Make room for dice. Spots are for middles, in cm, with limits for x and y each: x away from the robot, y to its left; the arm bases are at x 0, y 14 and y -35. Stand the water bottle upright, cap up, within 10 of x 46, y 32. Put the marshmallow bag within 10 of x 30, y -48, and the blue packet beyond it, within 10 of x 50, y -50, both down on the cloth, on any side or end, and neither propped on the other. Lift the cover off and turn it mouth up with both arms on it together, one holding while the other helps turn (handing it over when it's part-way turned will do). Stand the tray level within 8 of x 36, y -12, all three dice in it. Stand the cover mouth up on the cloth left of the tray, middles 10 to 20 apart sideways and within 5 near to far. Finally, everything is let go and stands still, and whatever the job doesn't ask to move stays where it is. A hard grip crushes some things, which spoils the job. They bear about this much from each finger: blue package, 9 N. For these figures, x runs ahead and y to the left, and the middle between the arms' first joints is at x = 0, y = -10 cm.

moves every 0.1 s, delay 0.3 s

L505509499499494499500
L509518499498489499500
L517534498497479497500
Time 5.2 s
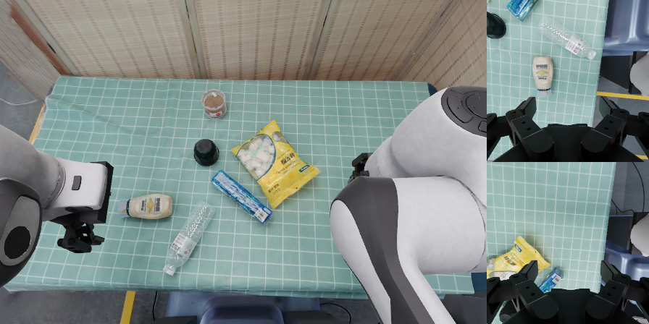C567 R555641285501600498502498400085e558555168 L429642279503600498505498400085e433555163

L525549497495472496500
L529560496494467495500
L529565495493465495500
L528565495493464495500
L527564495492464495500
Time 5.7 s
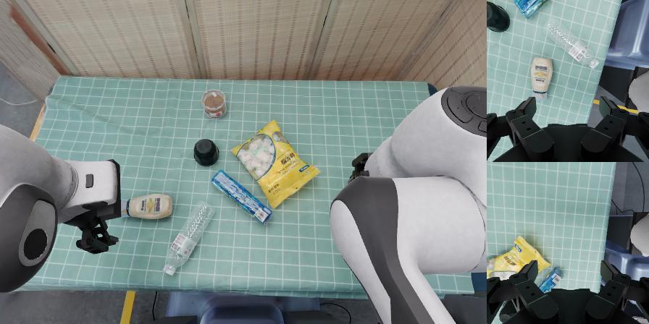C567 R555641285501600498502498400085e558555168 L433649279506600498524496403085e433554165

L527562495492464496500
L527561496492464496500
L525557496493467496500
L523553496494470496500
L520544496494475497500
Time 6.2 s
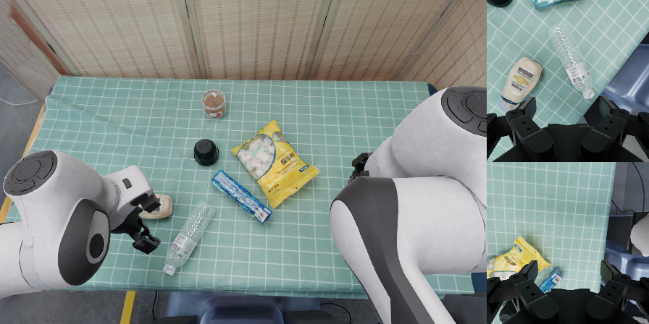C567 R555641285501600498502498400085e558555168 L444670278514599495562488422085e435550177

L518536495495480497500
L515526496496485498500
L512519496497489499500
L509513496498492499500
L507509496499495499500
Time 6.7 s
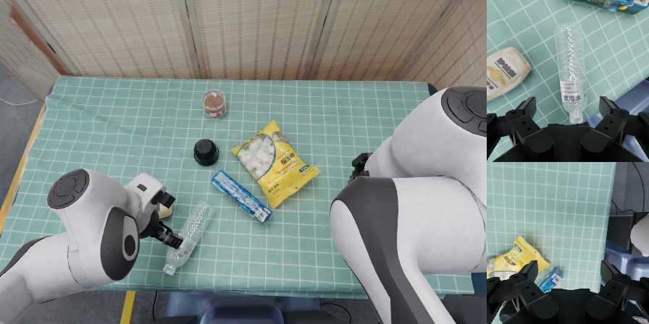C567 R555641285501600498502498400085e558555168 L451685278520598495582481447085e436547192

L506507497499496500500
L505506496499497500500
L505506496499497500500
L505506496
L505506496
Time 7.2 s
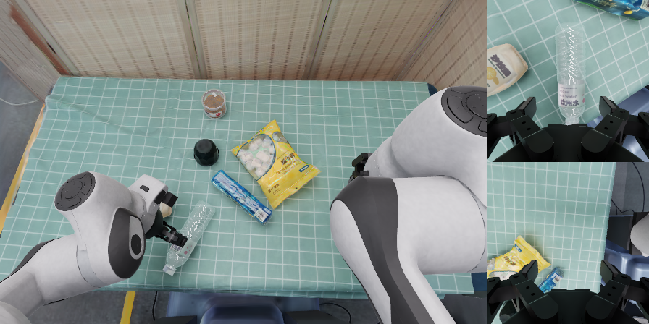C567 R555641285501600498502498400085e558555168 L452688278521598495585480452085e436547196

L503505497
L501504498
hold
hold
hold
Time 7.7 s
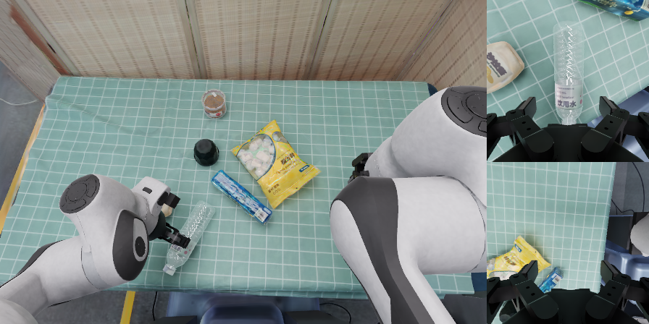C567 R555641285501600498502498400085e558555168 L453689277521598495586479454085e436547196

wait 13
L504513500
L509527500
L511536498500500500500
L512548495
L512555493497502501500
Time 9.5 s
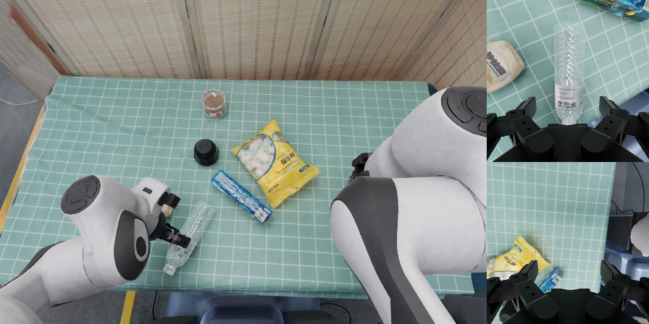C567 R555641285501600498502498400085e558555168 L453690278521598496587479455085e436547199

L509545495497503501500
L509538497497503501500
L509531502
L509521505
L508514504
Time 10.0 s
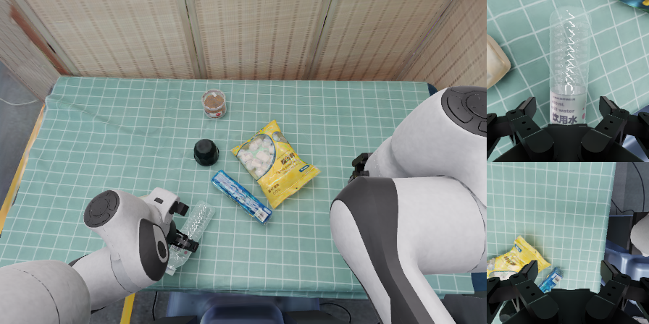C567 R555641285501600498502498400085e558555168 L456703276520598496588480457085e438549213

L507508504
L506505503
L505504503
L505504502
L504504502500502499460
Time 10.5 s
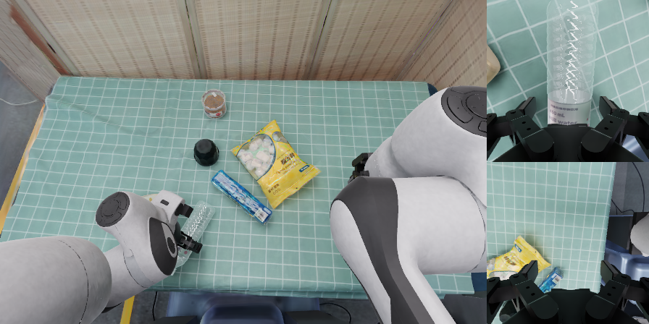C567 R555641285501600498502498400085e558555168 L457709276520598495588480457085e439551222

L503504501500501499460
L501503501500501500460
L500502500500500500460
L500500500500500500460
L500500500500500500460
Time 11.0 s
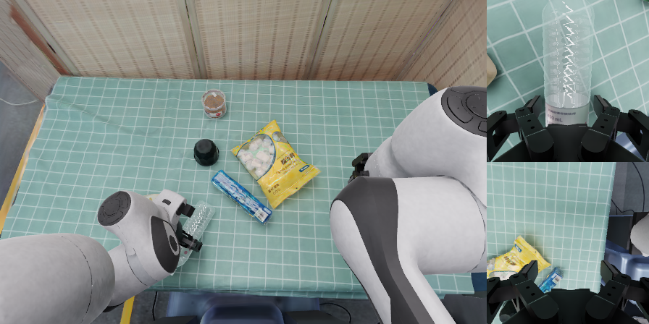C567 R555641285501600498502498400085e558555168 L458709277521598495587479455063e439551223

L500500500500500500460
L500500500500500500460
L500480500
L500460500
L500441500
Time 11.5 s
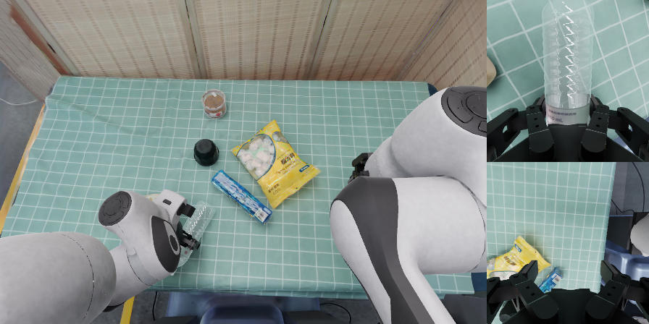C567 R555641285501600498502498400085e558555168 L458709277521598495587479455052e439551223

L499425500
L495433499
L490448497503497501490
L487468492502497502490
L485483488500498503490
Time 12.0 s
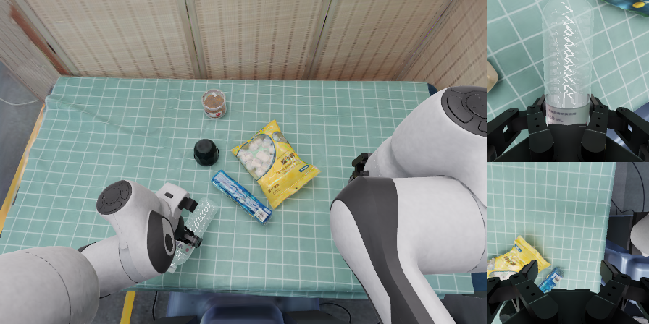C567 R555641285501600498502498400085e558555168 L461700278522597492585477453051e438549215

L485490487499498503490
L486490489499498503490
L489488494500498502490
L493485499502499501490
L497485504504499501490
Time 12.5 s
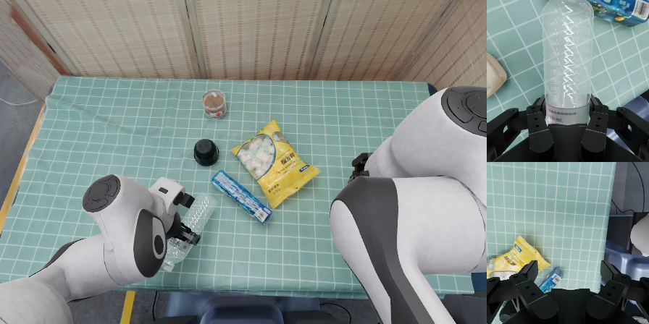C567 R555641285501600498502498400085e558555168 L461693278522597494586477454051e437547203

L500486506504500500490
L501490506503500500490
L502495504
L501500502
L501503501
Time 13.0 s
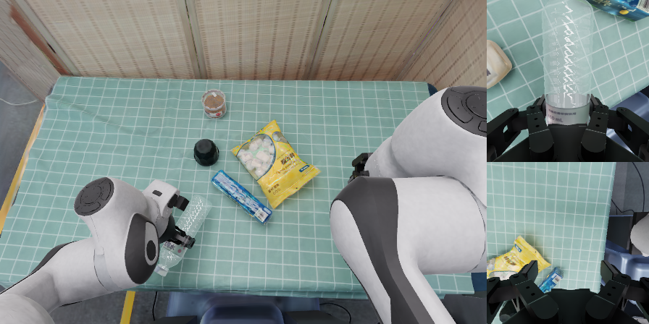C567 R555641285501600498502498400085e558555168 L458690276521598494587479456051e436547198

L501504500
L501504501
L502503501
L502503501
L502503501
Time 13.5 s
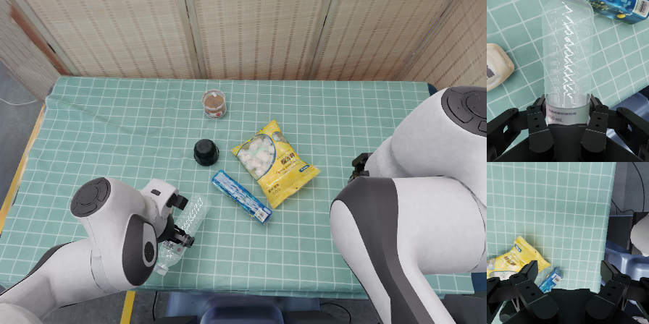C567 R555641285501600498502498400085e558555168 L458689276521598495587479455051e436547196

L491500507496502505490
L480496512492504509490
L473493517489505512490
L470490523488505512490
L471491526487505511490
L473492525486505511490
L464491529482507515490
L455489533479509520490
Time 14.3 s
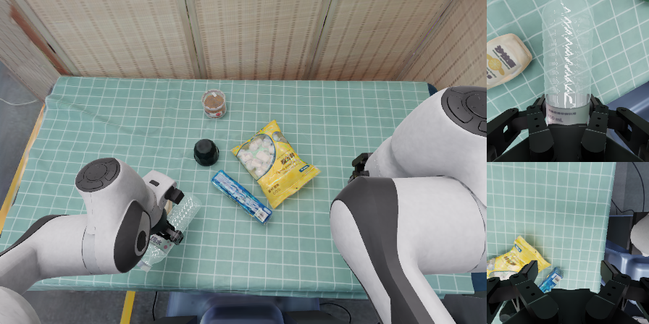C567 R555641285501600498502498400085e558555168 L448686278507599485586487451051e436547198

L448486539476510523490
L445485543475510524490
L445487544474510524490
L445488544474510524490
L444489542473509525490
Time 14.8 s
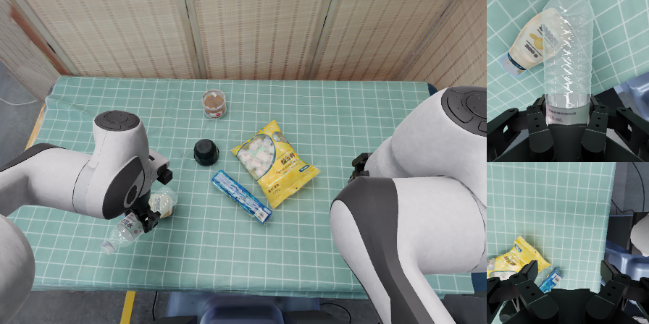C567 R555641285501600498502498400085e558555168 L430679285478591465582497443051e435549213

L443489541473509525490
L443488540473509526490
L444487539473510525490
L445486538472510525490
L446484537471510524490
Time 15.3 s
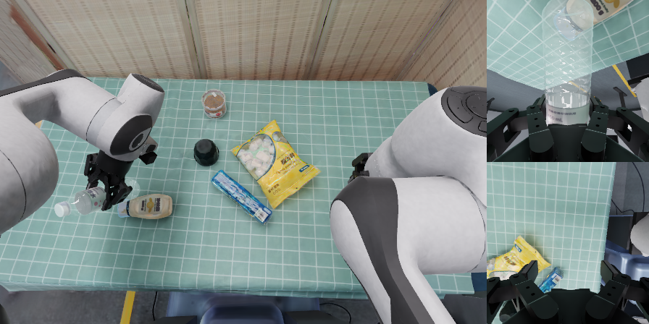C567 R555641285501600498502498400085e558555168 L405671298445563446573506432051e431558238

L451491534473509522490
L457498530475508520490
L470516522479505514490
L480530515483503510490
L491539509487501505490
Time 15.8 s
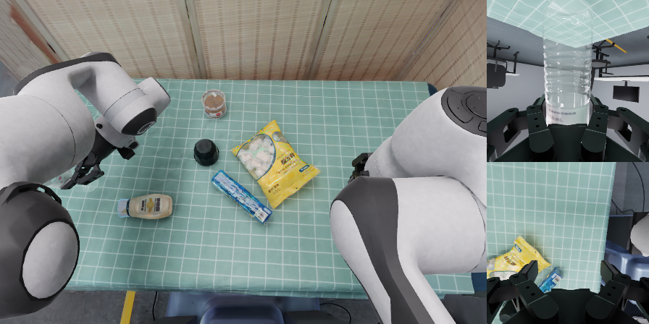C567 R555641285501600498502498400085e558555168 L382666310422524443560508421051e430573257

L497542506489500503490
L501537504492499502490
L502531504494499502490
L501522503495499501490
L501515503496499501490
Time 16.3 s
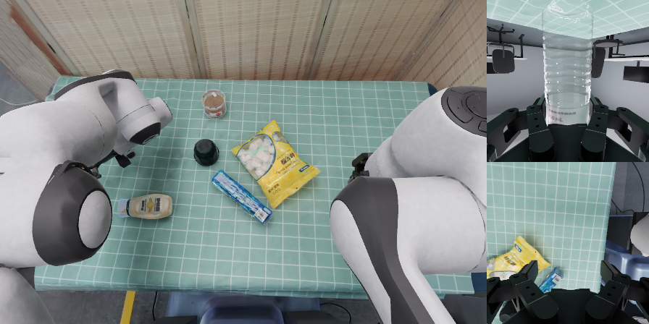C567 R555641285501600498502498400085e558555168 L374677314417509444556503417051e431586268

L500508502496499501490
L500504501497499501490
L500502500497499500490
L500502500496499500490
L500502499496499500490
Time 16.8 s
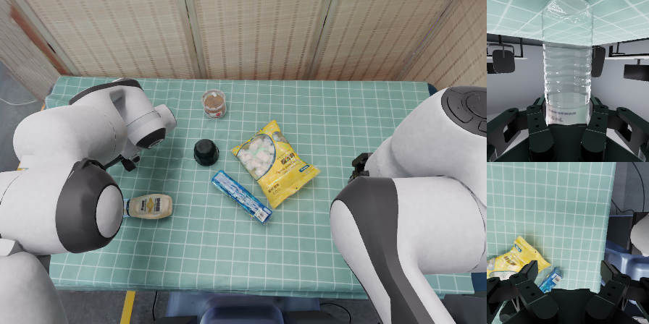C567 R555641285501600498502498400085e558555168 L375685315417507444556502417051e431593272

L500502499496499500490
L501503499496499500490
L501503499496499500490
L502502499497499499490
L502500499
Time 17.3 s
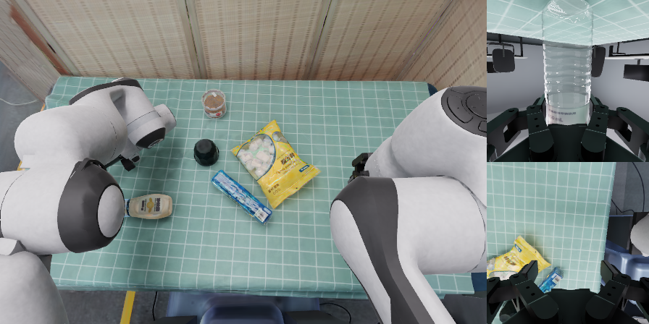C567 R555641285501600498502498400085e558555168 L374684315417506444556503417051e431593272

L502498498
L501497498
L501497498
L501499497
L501500497
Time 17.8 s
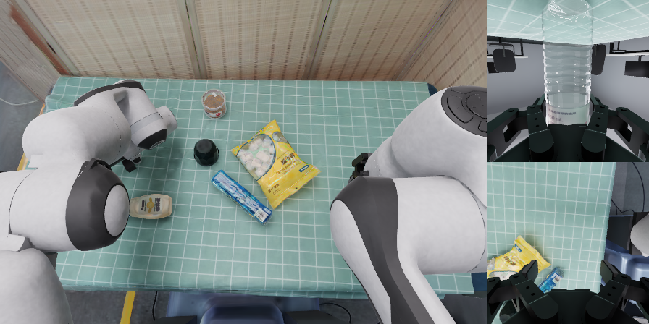C567 R555641285501600498502498400085e558555168 L374685315417505444556500417051e432595273

L501500497
L500499498
hold
hold
R489510505500504500487 L500499499500500500534
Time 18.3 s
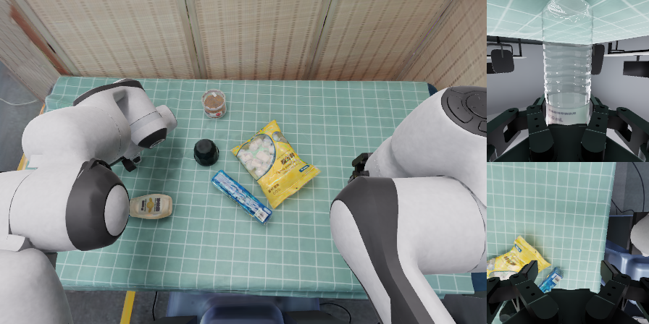C567 R555641285501600498502498400085e558555168 L375685315418505443557500418051e432595273

R478519510500508500487 L500499499500500500534
R459536520500515500488 L501499499500500500534
R443552527500520500500 L501500500500500500528
R433563531499523501500 L511500508501501499516
R430568532498524501500 L520499513
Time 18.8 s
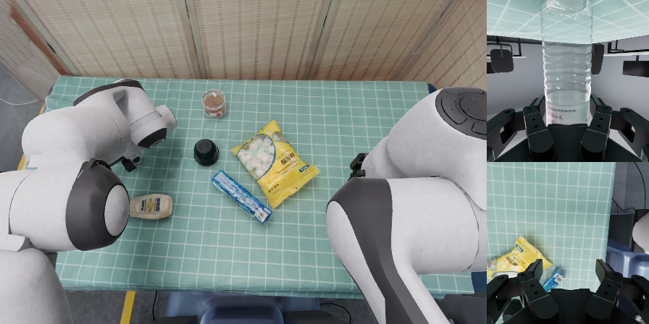C567 R553643286501600499497499400072e557554170 L375685315418504443557500418063e432595273

R430569533498525502500 L536493523
R431567534498525502500 L549488531
R430564536498526503500 L550472533
R429563538498526503500 L547461532
R435558536498523502500 L536456519503498495500
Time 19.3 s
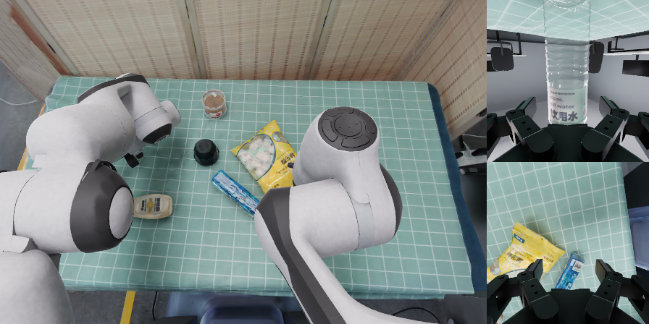C567 R530663295502600502469502405072e552549189 L380681318418504443557501418085e435594272

R442554535498521501500 L526454507507496492500
R453546530498517501500 L517464489515493484500
R461538525499514501500 L512473476521492478500
R472527519500510501500 L509482466526491475500
R480519514500507501500 L508488459529491474500
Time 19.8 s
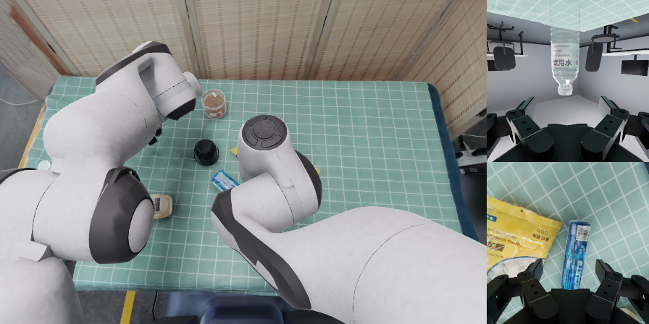C567 R506683305501600501442501418072e548549219 L396663327418509443557502418085e442590269

R488511509500504500500 L508491453531491474500
R494506507 L510493451531491475500
R497504505 L511493450531491476500
R498503504 L513493449531490476500
R498504503 L514493450532490477500
